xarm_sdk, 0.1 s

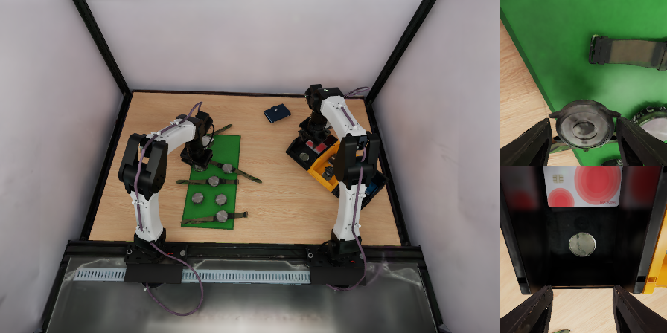R 408 -234 110, -1 0 -100, -72 -69 1, 48. L 329 192 45, -2 1 -100, -32 -95 0, 52. Camera -203 19 972, 50 -2 -87, 1 -100 3
right.set_servo_cartesian([407.6, -233.8, 109.6, 179.5, 0.1, -46.4])
right.set_gripper_position(437)
left.set_servo_cartesian([329.4, 191.7, 45.4, -179.8, 1.3, -18.9])
left.set_gripper_position(471)

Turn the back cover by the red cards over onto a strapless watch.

right.set_servo_cartesian([408.1, -233.7, 97.9, 179.8, 0.1, -46.5])
right.set_gripper_position(434)
left.set_servo_cartesian([329.7, 192.0, 38.8, -179.9, 1.4, -18.7])
left.set_gripper_position(344)
